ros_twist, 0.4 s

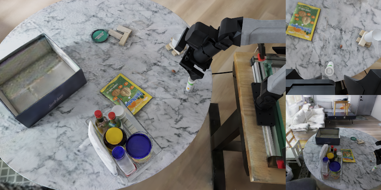R 296 -63 125, 35 -13 -93, -37 -93 -1, 67. Camera 468 454 905, 4 -46 -89, -100 -7 -1

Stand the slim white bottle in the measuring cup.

twist: {linear: {x: -0.009, y: 0.029, z: -0.002}, angular: {x: 0.03, y: 0.06, z: 0.02}}
gripper: {position: 0.066}
